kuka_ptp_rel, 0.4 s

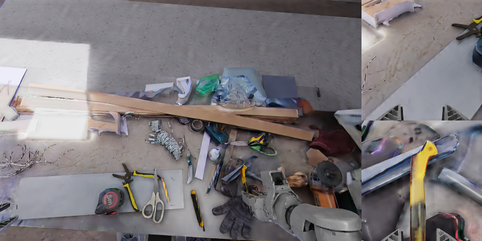R joints 50 -73 -157 -118 135 -41 -40, 421 -323 54, 18 1 -98, 9 -100 1, 29. L joints 154 62 -69 -115 -42 32 -58, 380 410 154, 48 -47 -74, -70 -72 0, 38. Camera 436 -53 706, 38 -4 -92, -1 -100 4

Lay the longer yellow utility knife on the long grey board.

R: PTP_REL {A1 -1.69, A2 0.48, A3 0.14, A4 0.23, A5 -1.02, A6 1.31, A7 0.87}
R: GRIP(29.8)
L: GRIP(37.7)
